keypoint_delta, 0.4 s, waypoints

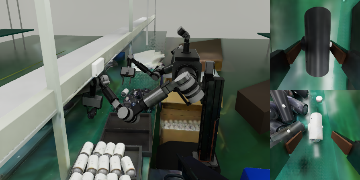R -87 751 2242, -14 81 -57, -97 0 23, 65. L -323 771 1612, -14 94 32, 98 17 -8, 56. Camera 854, 0 34 94, 100 0 0

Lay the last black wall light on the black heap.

R500500500496501501505500499 L614487605454495510495501473
